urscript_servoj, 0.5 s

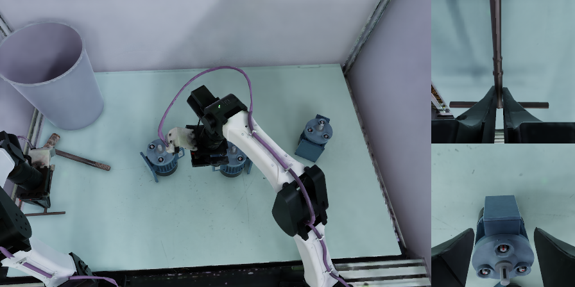R joints 38 128 123 -75 -13 -64, 358 -11 123, 1 28 -96, 97 23 8, 67. L joints 34 101 63 -52 1 29, 217 470 34, 3 -2 -100, 10 -99 2, 7. Camera -41 -21 926, 47 0 -88, 4 -100 2
servoj([0.6666, 2.2373, 2.1470, -1.3016, -0.2191, -1.1184]) # right
rq_move(65) # right
servoj([0.5956, 1.7555, 1.0996, -0.9086, 0.0147, 0.5010]) # left
rq_move(236) # left

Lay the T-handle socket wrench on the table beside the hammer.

servoj([0.6666, 2.2373, 2.1470, -1.3016, -0.2209, -1.1184]) # right
rq_move(63) # right
servoj([0.6000, 1.7678, 1.1043, -0.9253, -0.0159, 0.5051]) # left
rq_move(255) # left
